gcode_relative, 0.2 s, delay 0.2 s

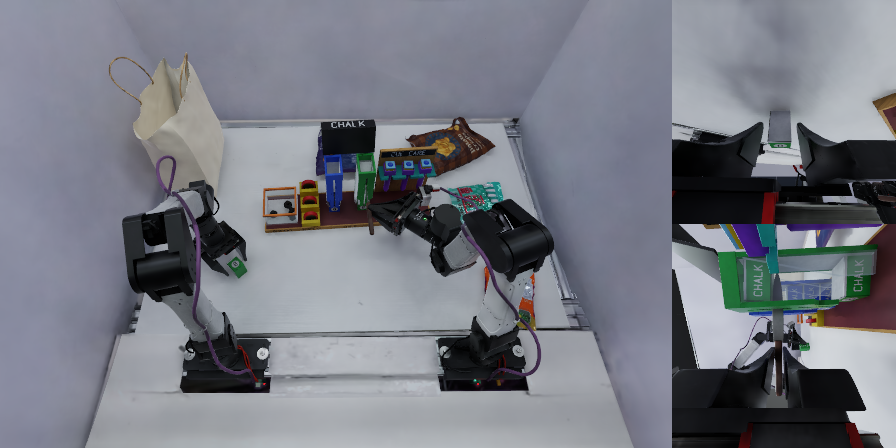R 335 -57 142, 64 77 -3, -4 0 -100, 12. L 234 318 29, -9 -9 -99, 70 -71 0, 52. Camera -171 40 954, 49 0 -87, -1 -100 0

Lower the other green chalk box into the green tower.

T1 G91 G1 X0.0 Y0.0 Z0.0 A0.0 B0.0 C0.0 S0.0
T2 G91 G1 X0.4 Y0.0 Z1.6 A0.0 B-0.2 C0.2 S18.1
